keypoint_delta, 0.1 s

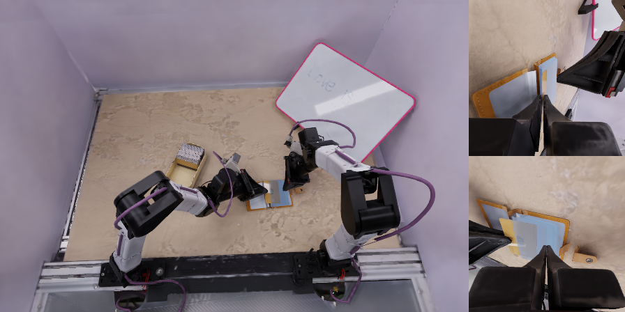R 167 909 357, -39 92 7, 92 38 9, 0. L 87 909 344, 78 44 44, 48 -88 3, 4. Camera 938, -1 88 47, 100 2 0

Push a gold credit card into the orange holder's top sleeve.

R500502499501500498501500498 L498501500504492499496507499
